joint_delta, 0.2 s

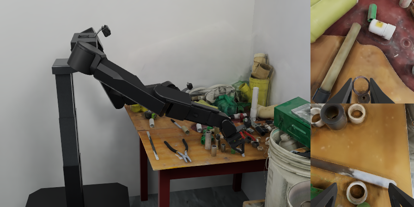R joints -61 21 68 -25 -70 0 39, 683 -310 23, 52 3 -85, 4 -100 -1, 66. L joints 25 -4 -28 84 3 36 -69, 536 138 67, 64 12 -76, 16 -99 -3, 22. Camera 84 -1758 797, 13 93 -34, 99 -14 0

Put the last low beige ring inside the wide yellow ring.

R505504500496499500499501 L427474514611415582457495
